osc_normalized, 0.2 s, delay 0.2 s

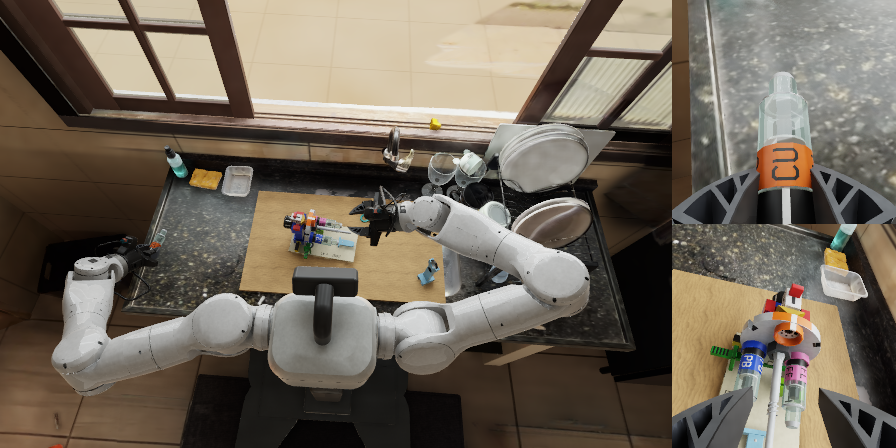R 351 -58 237, 22 77 -60, 95 -5 29, 38. L 313 596 43, 69 -18 -70, -26 -97 0, 29. Camera -178 -25 1209, 47 2 -88, 6 -100 1

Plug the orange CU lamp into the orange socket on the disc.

[0.000, 0.015, 0.008, 0.002, 0.011, 0.011, 0.16, 0.002, 0.002, 0.008, 0.000, 0.000, 0.000, 1.00]
